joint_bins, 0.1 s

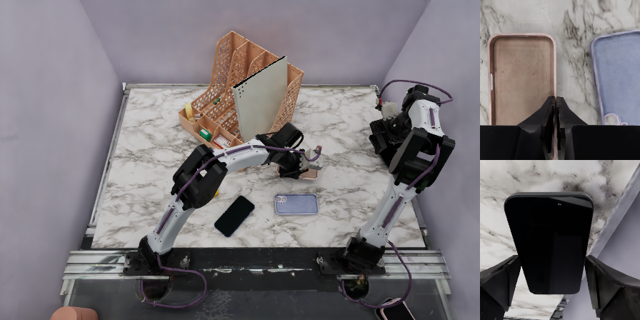R joints -25 127 109 -63 -6 -41, 397 -497 72, 18 4 -98, 28 -96 1, 72. L joints -51 130 100 -24 31 39, 289 -160 54, -9 -71 -70, -99 16 -3, 1. Camera -168 52 958, 50 -1 -87, 0 -100 1

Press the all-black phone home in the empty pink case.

128 128 128 128 128 128 172 128 129 127 130 128 129 0
